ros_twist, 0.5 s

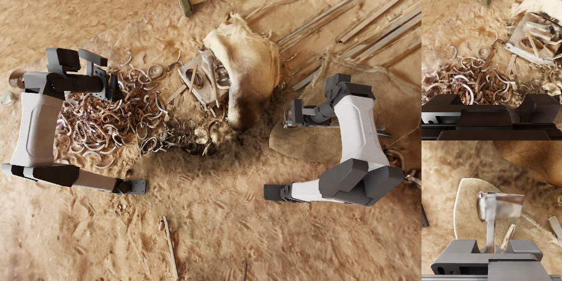R 298 -484 88, -6 7 -100, 100 -3 -7, 16. L 393 333 203, 43 -20 -88, -42 -91 1, 50. Camera 119 -126 794, 15 11 -98, 2 -99 -11

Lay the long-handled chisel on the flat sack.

right_twist: {linear: {x: 0.070, y: -0.126, z: -0.013}, angular: {x: 0.00, y: -0.04, z: -0.21}}
right_gripper: {position: 0.000}
left_twist: {linear: {x: 0.000, y: 0.000, z: 0.000}, angular: {x: 0.00, y: 0.00, z: 0.00}}
left_gripper: {position: 0.050}
